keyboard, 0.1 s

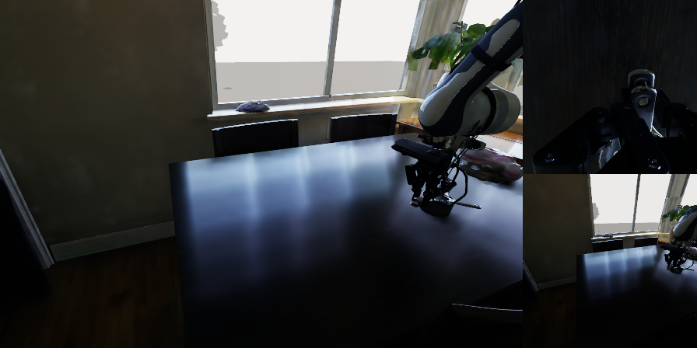R 462 387 630, -1 100 -1, -37 0 93, 25. Camera 444, 0 44 90, 100 -1 0

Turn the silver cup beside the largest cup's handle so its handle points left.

> x25
